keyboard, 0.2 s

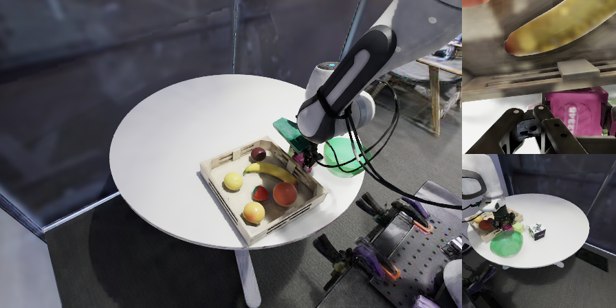R 248 580 542, 0 100 0, -39 0 92, 48. Camera 613, 1 70 71, 100 -2 0

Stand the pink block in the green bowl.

> d2 r11 s1 x40
